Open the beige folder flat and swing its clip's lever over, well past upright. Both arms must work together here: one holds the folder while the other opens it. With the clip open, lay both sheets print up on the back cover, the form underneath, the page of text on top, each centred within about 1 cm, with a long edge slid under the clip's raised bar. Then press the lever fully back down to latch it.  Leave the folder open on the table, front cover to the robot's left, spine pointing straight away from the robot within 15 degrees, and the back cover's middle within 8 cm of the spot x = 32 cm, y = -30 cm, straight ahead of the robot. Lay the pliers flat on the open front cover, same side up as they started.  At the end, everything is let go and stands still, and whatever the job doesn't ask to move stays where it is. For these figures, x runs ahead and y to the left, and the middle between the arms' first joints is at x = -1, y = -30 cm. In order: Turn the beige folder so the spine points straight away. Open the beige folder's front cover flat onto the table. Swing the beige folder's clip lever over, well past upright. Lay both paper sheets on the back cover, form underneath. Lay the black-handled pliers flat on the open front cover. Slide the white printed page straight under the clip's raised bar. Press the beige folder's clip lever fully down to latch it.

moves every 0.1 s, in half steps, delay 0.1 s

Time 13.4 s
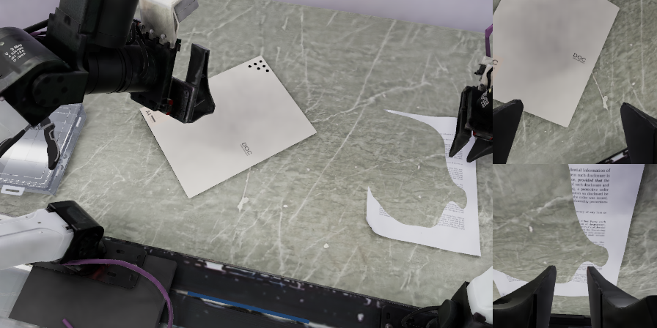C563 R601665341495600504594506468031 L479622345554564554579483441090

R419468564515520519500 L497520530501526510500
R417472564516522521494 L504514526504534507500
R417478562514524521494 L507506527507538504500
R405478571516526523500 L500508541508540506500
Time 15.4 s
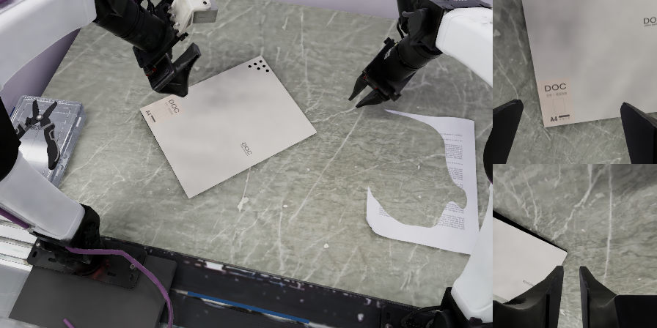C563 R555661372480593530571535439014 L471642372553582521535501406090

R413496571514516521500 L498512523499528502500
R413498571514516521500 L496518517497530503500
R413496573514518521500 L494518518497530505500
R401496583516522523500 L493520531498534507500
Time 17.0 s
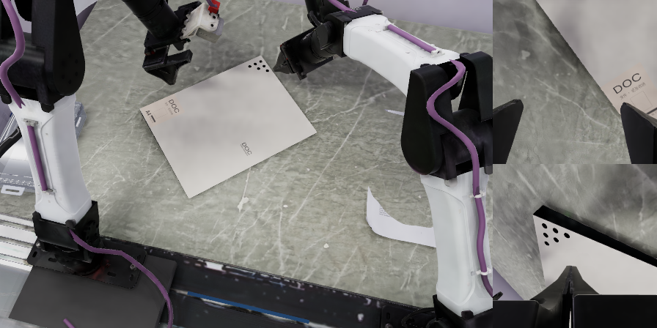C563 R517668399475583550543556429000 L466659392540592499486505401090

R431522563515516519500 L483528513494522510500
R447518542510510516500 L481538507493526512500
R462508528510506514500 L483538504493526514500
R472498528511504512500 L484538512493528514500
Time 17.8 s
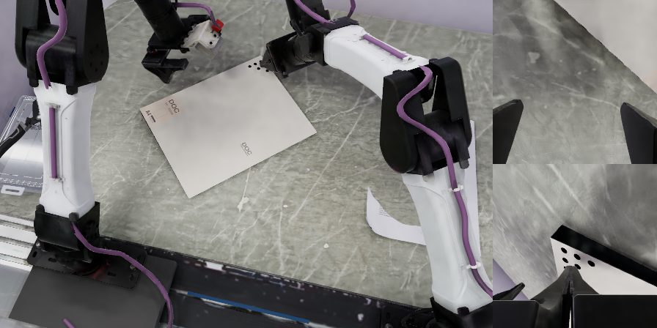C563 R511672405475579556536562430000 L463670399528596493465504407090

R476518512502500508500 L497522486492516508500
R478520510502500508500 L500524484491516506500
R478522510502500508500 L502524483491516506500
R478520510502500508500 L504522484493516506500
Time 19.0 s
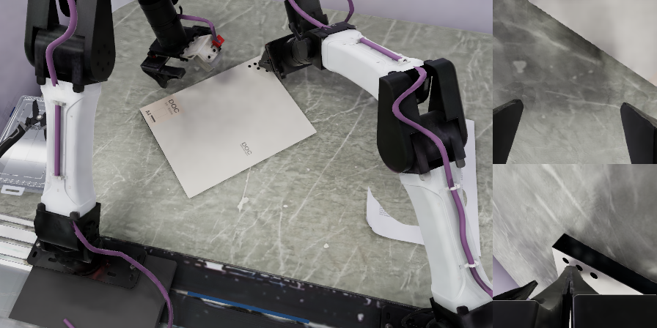C563 R510674407474577558533564431000 L462675399522597490455501411090

R487506497 L505500488494502500500
R490506494 L504496491
R492506492 L502496493
R492506492 L501500496
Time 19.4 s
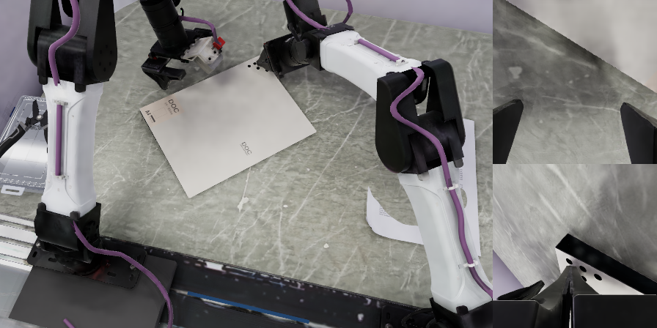C563 R510674408473576559532565431000 L463675398521597488454499411090

R494506491 L501500496
R494506491
R498506492
R500506492
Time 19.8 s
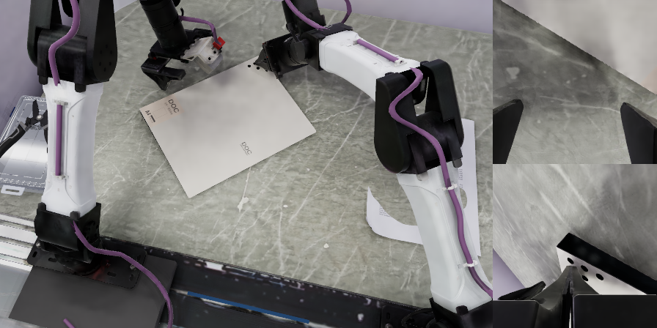C563 R509674408472576559532565431000 L463675398521597487454498411090

R500506492
R500506492
R500506494
R502506493
R502506493
R500506494
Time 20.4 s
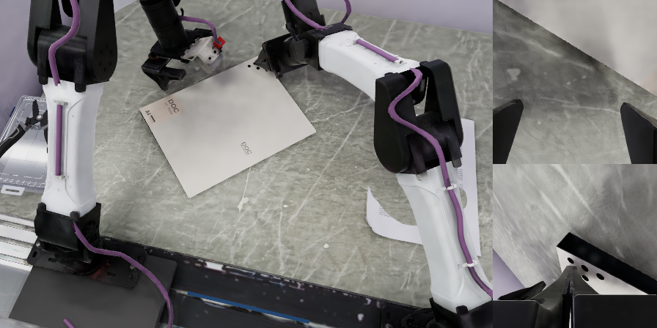C563 R509674408472576559532565431000 L463675398522597487454498411090

R502506493
R500506494
R502506493
R502506493
R502508493 L504502484500504500500
R500512494 L511502468500506500500
R505510495 L525502442499512494500
R509510494 L542488430499518488500
R509510494 L542486436497516488500
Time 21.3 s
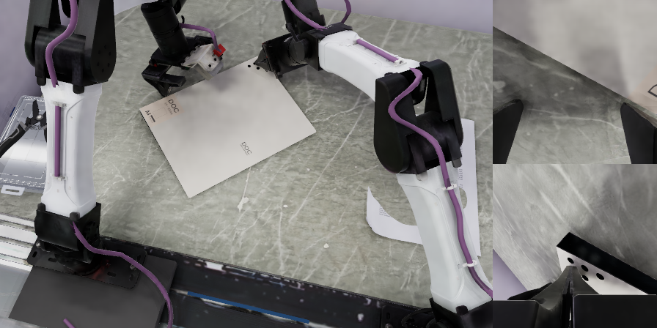C563 R509674408472576559532565431000 L464677392522597485451498413090

R513512495 L554488429488518478500
R517512494 L564492420481520472500
R517512496 L561494423480518470500
R520512497 L575496413476514469500
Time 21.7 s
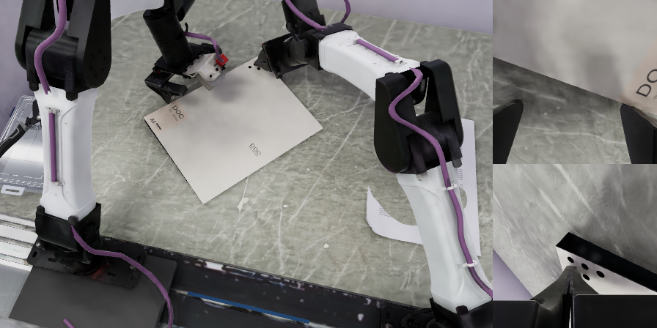C563 R509674407472576558533565431000 L468676387526595482444500417090

R524512498 L587496404471508468500
R524512498 L576494415474504471500
R527512499 L581488422482486478500
R529512501 L584488425487466483500
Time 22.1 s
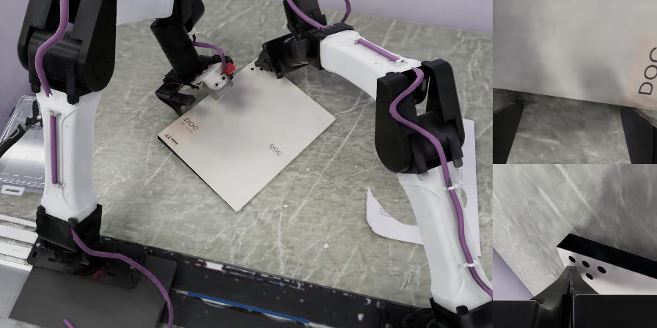C563 R509674407470576557533565431000 L476677378534590474440499420090

R532512502 L595486427490450486500
R534512504 L605486432491442488500
R532512504 L582488459493452489500
R530512505499506496500 L555488482496466491500
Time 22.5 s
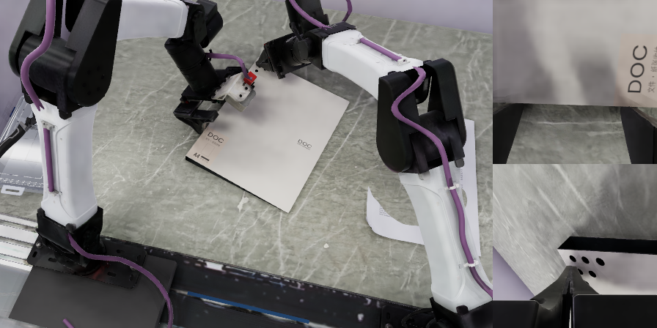C563 R509674407469576557534565432000 L487677368540589478457497410090

R528486503499506496500 L531488498498478490500
R528462503499506496500 L521488501499486490500
R545450482496494493514 L521490501502492491500
R561436464495482489510 L519490501504494491500
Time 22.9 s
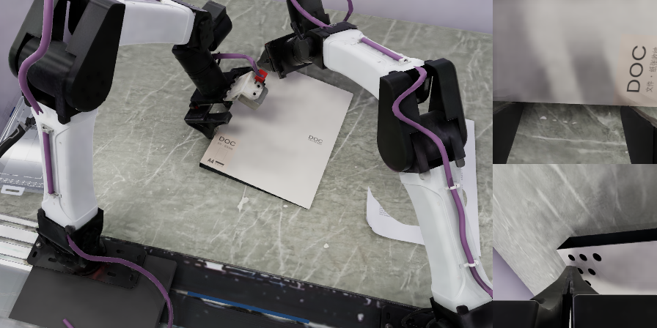C563 R510674406469577556535563431001 L489677367542589480465495406090

R561434464497480488510 L517490502504498491500
R573440453497476486509 L515490500502500493500
R577432460503474489509 L509490502
R568430468506476492507 L505490503
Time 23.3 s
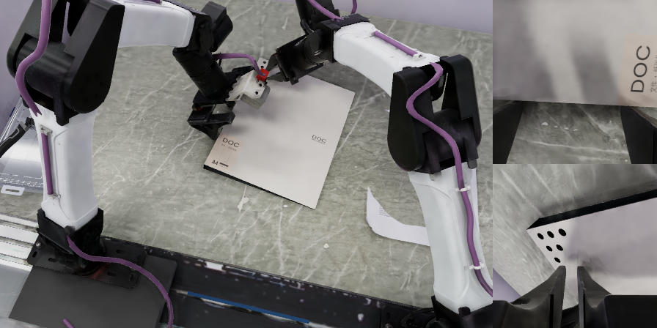C563 R516674396468585543548553430019 L491677367545587481466497406090

R574430465508474492511 L501492504
R572428465511470493511 L499492502
R562426474514474497508 L499492504
R565424471514472497511 L497494503
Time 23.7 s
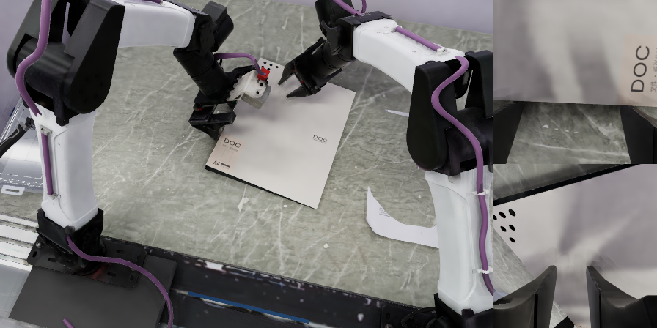C563 R525674385468590531561544435030 L492676367546587481466497406090

R567426473516468496510 L497496503
R560430477516472496507 L497500503
R565432473516470496511 L497500503
R566436469513470495510 L497500503
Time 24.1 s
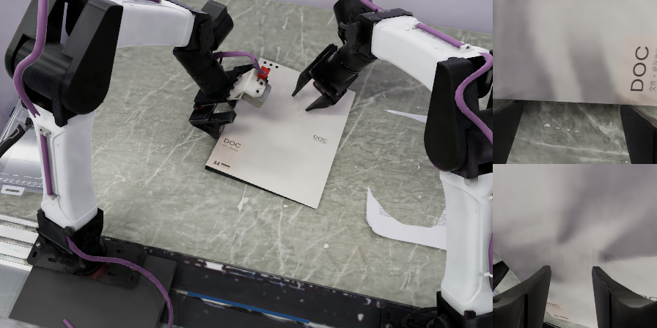C563 R533673377467592522572539443043 L492676367546587481466498406090

R559440473514474497508 L497500503
R564444469513472495511 L496500501
R568450466513470495510 L494502500
R562452474514472497507 L494504500
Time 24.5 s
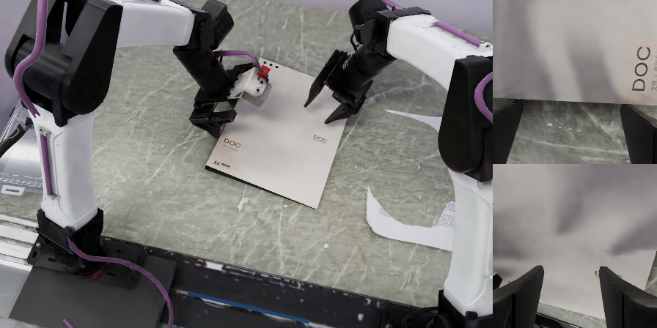C563 R540672368468594513582534454060 L492675367546587481466498406090

R565458471513472495511 L494504500
R566464469513470495510 L496504501
R559466471513474495507 L496504501
R557476480515474494511 L496504501
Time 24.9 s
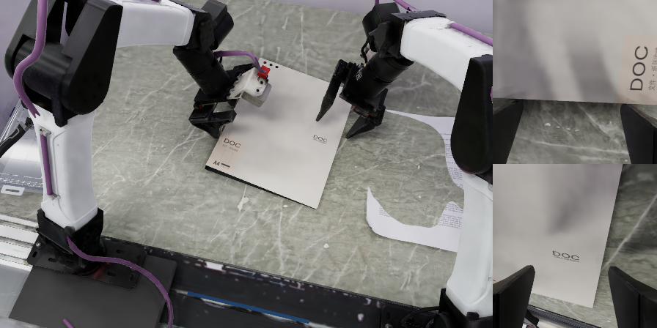C563 R548673359470595503589530466070 L492675367546587481466497406090

R549482490515476494510 L496504501
R547488497517478494508 L496502501
R544490503517484494500 L496502501
R539486509517490496500 L498502500
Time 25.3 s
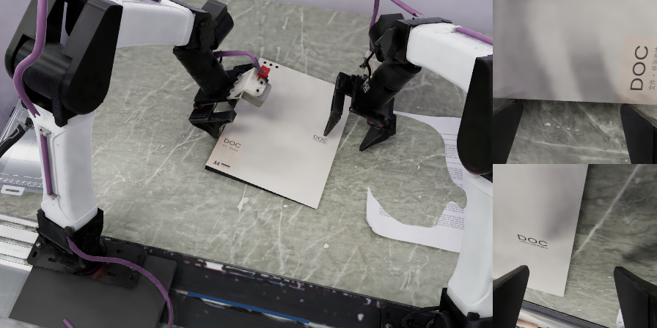C563 R551676353471596497593528478080 L492675367546587481466498406090

R533488518517496496500
R529488526520500497500
R524490529520504497500
R524496529520506497500
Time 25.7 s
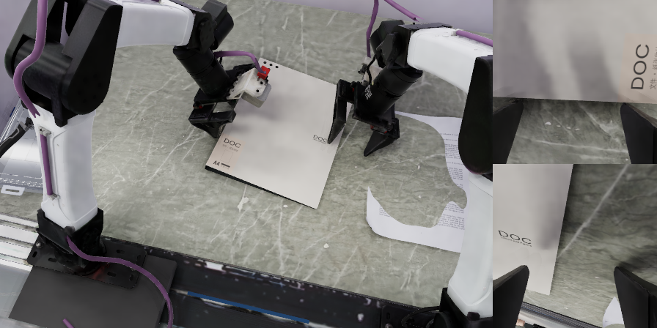C563 R553677352471596495594528482080 L492675367545587481466498406090

R524500529518506498500
R523508527518506498500
R523508527516506498500
R523508527516506496500
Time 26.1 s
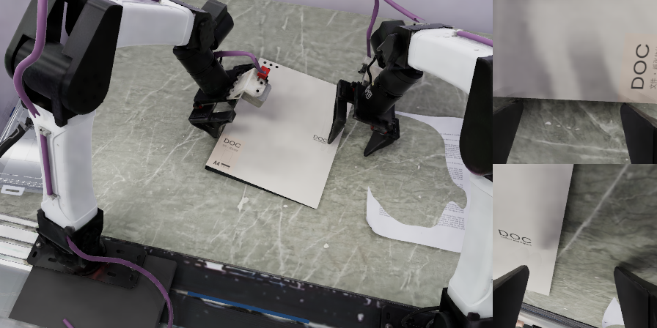C563 R553677352471596497594528482080 L492675367545587481466498406090

R523508527516506496500
R523508527516506496500
R523508527516506496500
R523508527516506496500
R523508527516506498500
R523508527514506499500
R523508527514506499500
R523508527514506497500 L484502479
R523508527514506497500 L471502458500504500500
R523508527514506497500 L457504437
R524508529514506497500 L457494435503506497500
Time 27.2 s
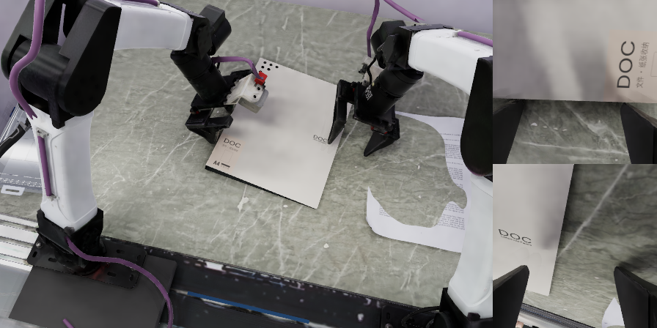C563 R553677352471596497594528482080 L488677361544587479465495407090

R523508527514506497500 L481494455505504497500
R523508527514506497500 L507494480507502496500
R523508527514506497500 L532498490507496496500
R523508527514506497500 L545502481505490497500
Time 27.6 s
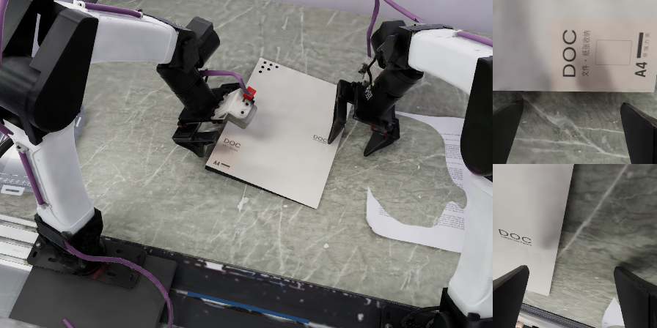C563 R553677352471596497594528482080 L486675356544587479463497407090

R523508527514506497500 L550502469501486498500
R523508527514506497500 L552498468501480498500
R523508527514506497500 L541496506499478490500
R523508527514506497500 L527498543498474482500
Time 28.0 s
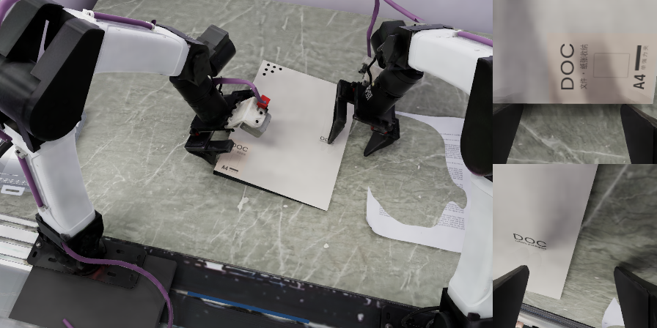C563 R553677352471596497594528482080 L492676351544588482467497406090

R507508527514506497500 L515500575496472476500
R493508529514506497500 L513502592495472470500
R476508529514506497500 L516508570494480477500
R464506530516508496500 L519510536495490481500
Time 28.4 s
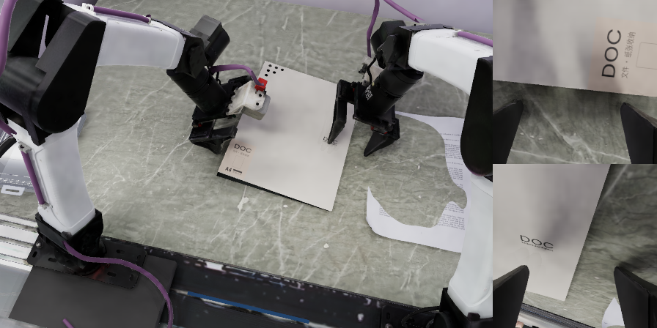C563 R553677352472596497595527482080 L491676362552584488479499402090

R450506529514508499500 L523510511495496487500
R437504530515508502500 L522510505495498489500
R444504533513510503500 L519512501496498491500
R453504535514512505500 L517510502496498491500
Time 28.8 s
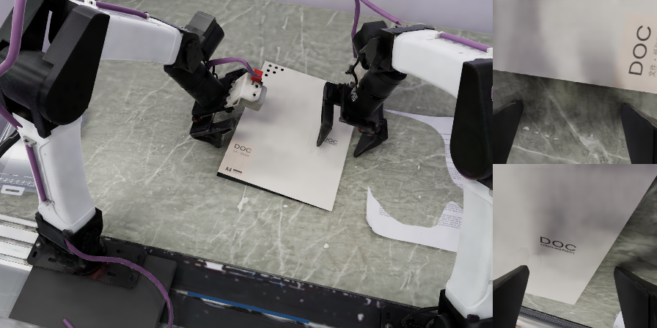C563 R545677351475597497596524485081 L492677364554583488480500402090

R460502539514512505500 L516510500496498491500
R471502540514512507500 L516510500496498491500
R471502540514512507500 L516510500494498493500
R467502541514512507500 L514510499494498493500
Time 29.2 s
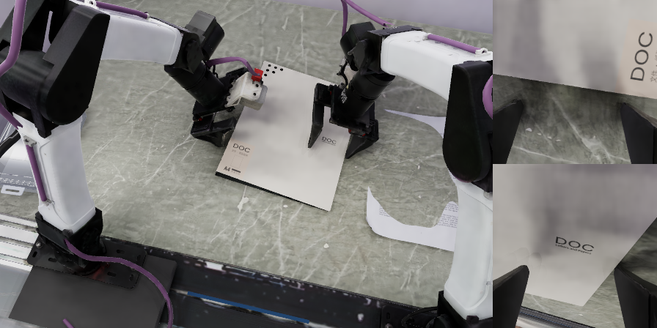C563 R543677350476597497596523483081 L493677364555582489480500402090

R463502540514510507500 L512510497495498495500
R461502541515510509500 L508510498
R459500541515508509500 L503510497
R457500542515508511500 L503510497
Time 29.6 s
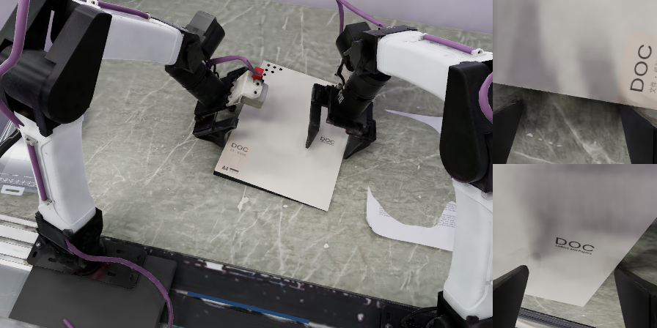C563 R542677350478597497596521483081 L494677364557581488480499402090

R459500541516508513500 L503510497
R459498541516508515500 L503510497
R459498541516508515500 L503510497
R459498541516508515500 L503510497
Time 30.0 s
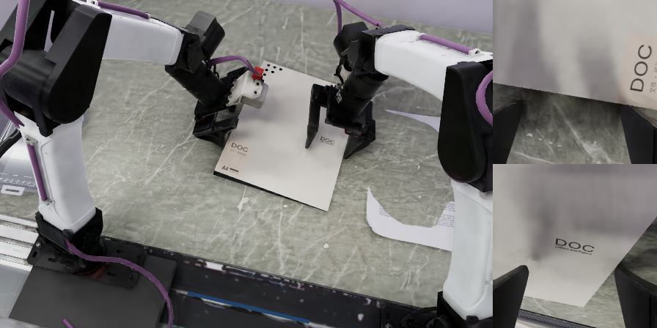C563 R542678350480598496597519483081 L494677364557581488480499402090

R459498541516508515500 L503510497
R459498541517508516500 L503510497
R459498541517508516500 L503510497
R459498541517508516500 L503510497
R460496539517516516500 L503510497
R461492534516526515500 L503510497
R460490531516534515500 L503510497
R461488526517538516500 L503510497
R461482524517530516500 L503510497
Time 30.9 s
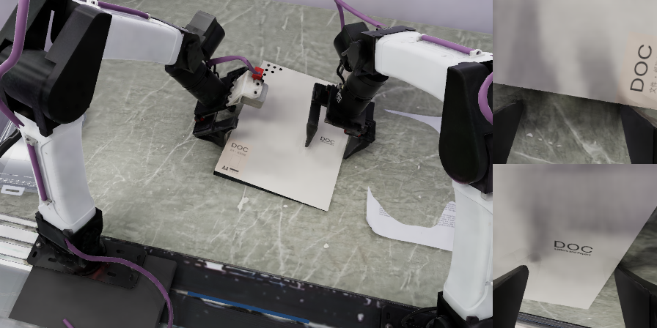C563 R542678351481598500595518475081 L494677364557581488480499402090

R462476522515524517500 L503510497
R464468521513516517500 L503510497
R468458518511514518500 L503510497
R469440516511512518500 L503510497
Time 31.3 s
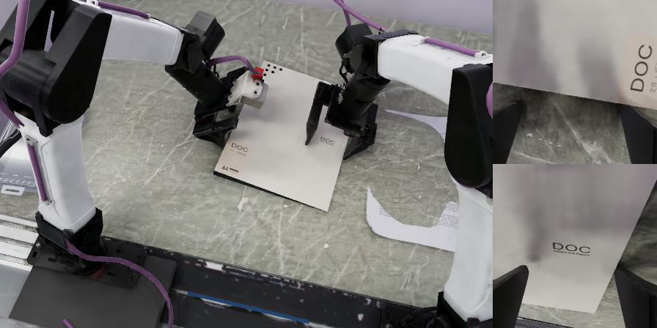C563 R542678351482598502594518470082 L494677364557581488480499402090

R471420516511512518500 L503510497
R468398520514510521500 L503510497
R468376529518510522500 L503510497
R465356540526510529500 L503510497
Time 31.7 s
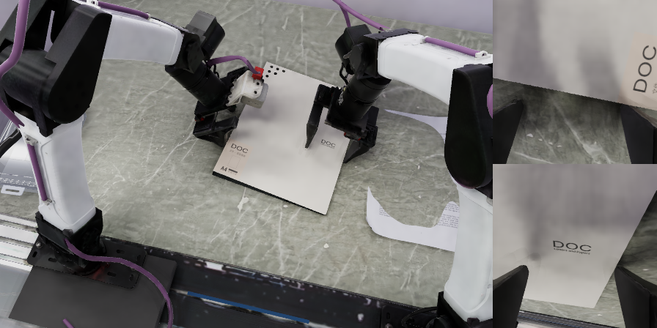C563 R542675348481598497593517468081 L494677364557581488481499402090

R463348542530510536500 L501510498
R460350545533510547500 L501510498
R458354546535510557500 L501510498
R460366547538510561500 L501510498
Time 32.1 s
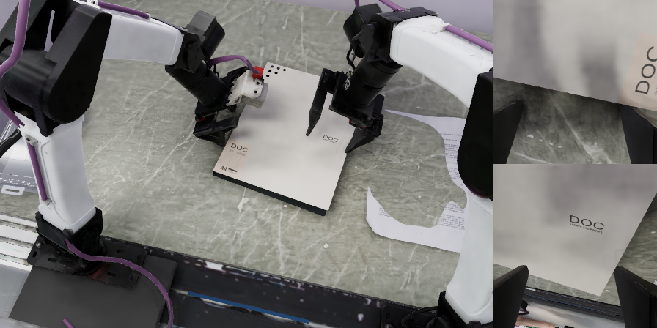C563 R537661348469595500590529469081 L494677364558581488481499402090

R475382550537512559500 L499510496
R480402550539512558500 L497510497
R479418547538512561500 L497510495
R474432546537510559500 L497510495
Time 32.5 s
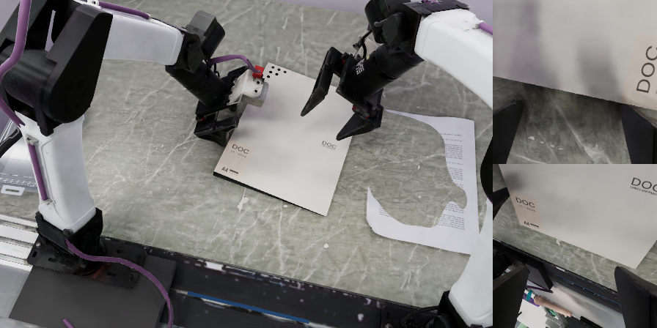C563 R534652350448585508580551469081 L494677364558580488481499402090

R473434548539510558500 L497510495
R480434552539510548500 L497510495
R488432550536510536500 L497510495
R496430549533508525500 L497510495
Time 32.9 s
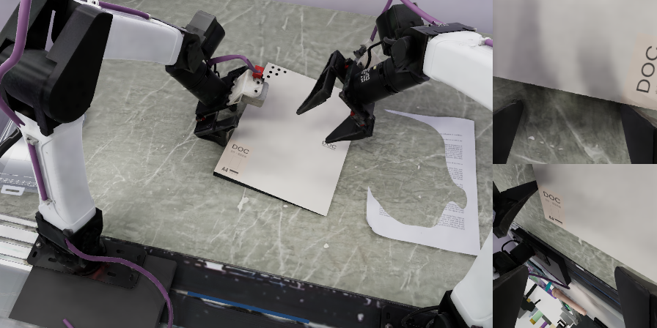C563 R530652350434574513568567469081 L494677364558580488481499402090

R501432543531508517500 L497510495
R505438538528508514500 L497510495
R507440535526508512500 L497510495
R506446532523508511500 L497510495
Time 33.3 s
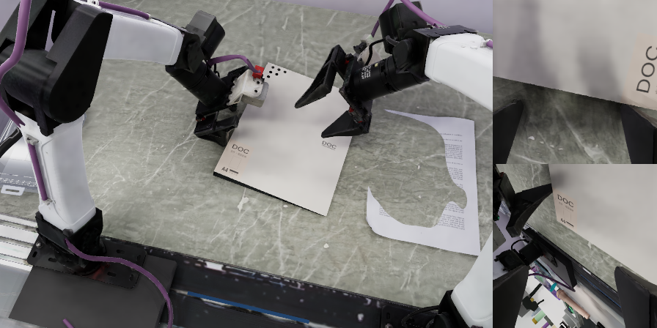C563 R530649353431570517565571472081 L494677364558580488481499402090

R504462526518504508500 L497510495
R498482517513502503500 L497510495
R498502509 L497510495
R499508504 L497510495
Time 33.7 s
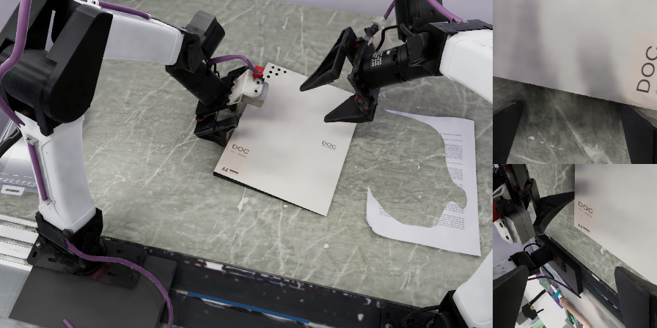C563 R530643356429565525561576477081 L494677364558580488481499402090

R500508502 L497510495
R500506500 L497510495
R500506500 L497510495
R500506500 L497510495
R500506500 L497510495
R500506500 L497510495
R500506500 L497510495
R500506500 L497510495
R502506501 L497510495
R502506501 L497510495
R502506501 L497510495
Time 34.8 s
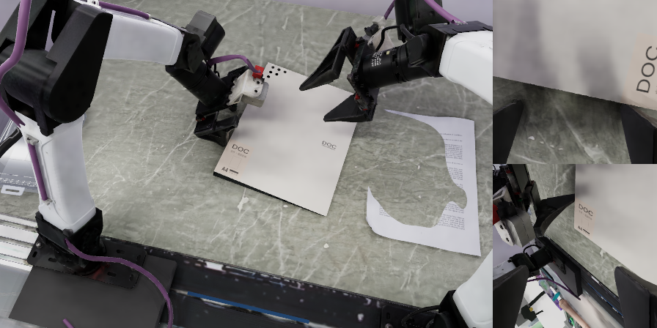C563 R531643356429565525561576477081 L494677364558580488481499402090

R500504500 L497510495
R500504500 L497510495
L497510495
L497510495
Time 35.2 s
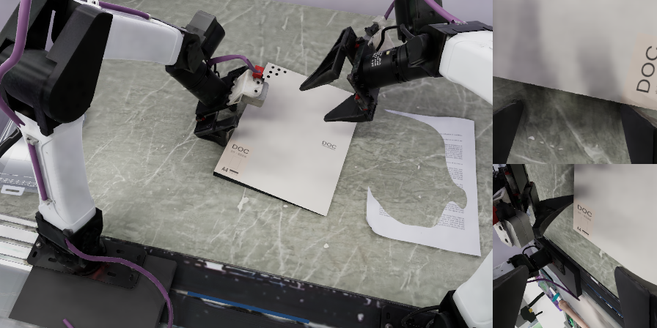C563 R531644356429566526562575477081 L494677364558580488481499402090

R523520492493500489500 L497510495
R546536484488500476500 L497510495
R563554478485500465500 L497510495
R573562478483500459500 L497510495
R572564482487500456500 L497510495
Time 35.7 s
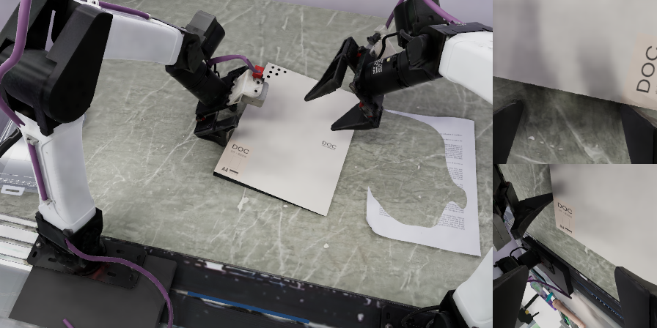C563 R537651353438576521570565471081 L494677364558580488481499402090

R568566483486500454500 L497510495
R559572487486500454500 L497510495
R553578489486500454500 L497510495
R541584492486500452500 L497510495
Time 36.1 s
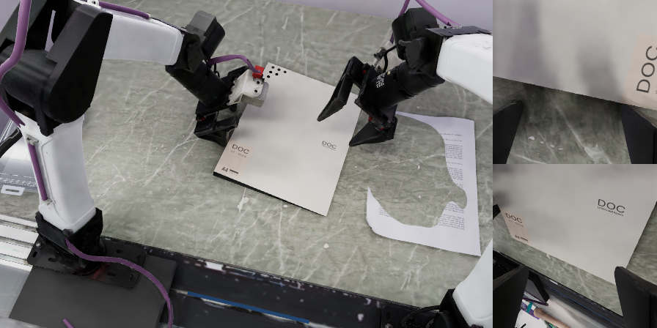C563 R545662351455588515581547466081 L494677364558580488481499402090

R533588494486498452500 L497510495
R519580495489498466500 L497510495
R512570499495498479500 L497510495
R510540506501500489500 L497510495
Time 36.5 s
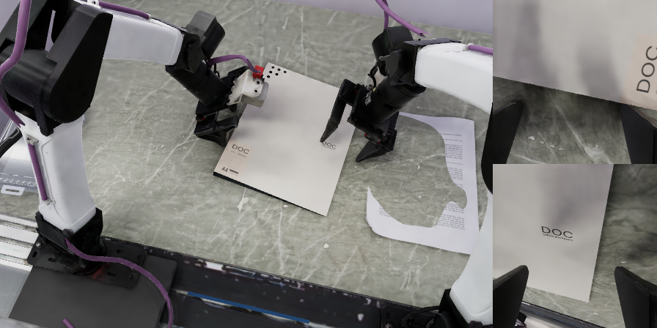C563 R548676348471595506589530464081 L494677364558580488481499402090

R506518509504500493500 L497510495
R490510509 L497510495
R475508515 L497510495
R464508519 L497510495
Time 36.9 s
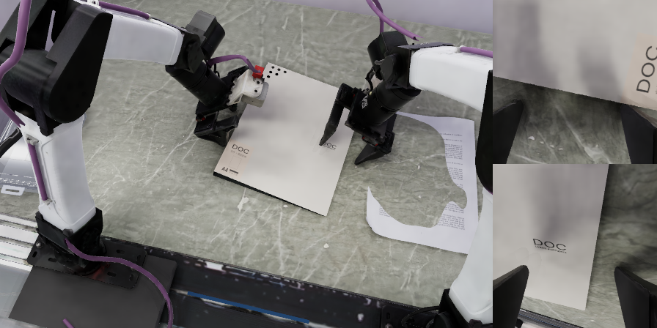C563 R548677349473596507589528464081 L494677364558580488481499402090

R456508523 L497510495
R457508525 L497510495
R471508518 L497510495
R475508517 L497510495
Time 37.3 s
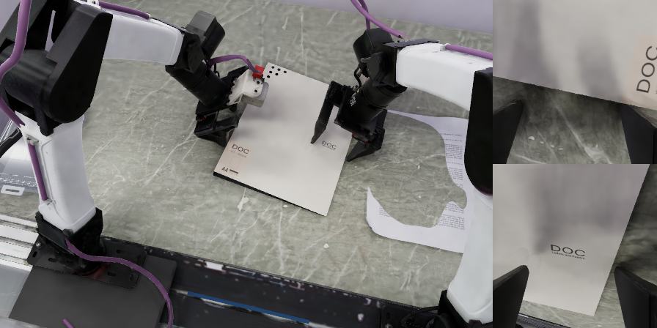C563 R544677351475596508590527466081 L494677364558580488481499402090

R475506515 L497510495
R469506516 L497510495
R463506518 L497510495
R460506520 L497510495
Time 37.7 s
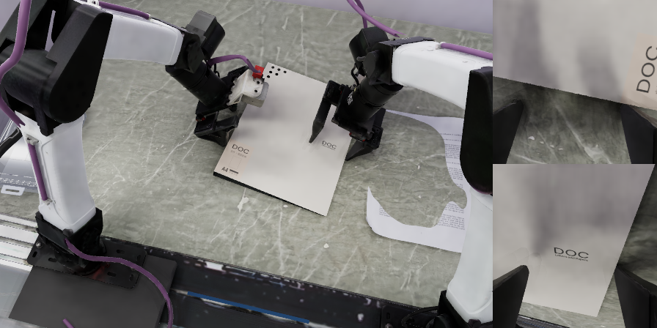C563 R544677351477597507590524464081 L494677364558580488481499402090

R458504521504500507500 L497510495
R458504521504500509500 L497510495
R458502521507500511500 L497510495
R458502521507500511500 L497510495
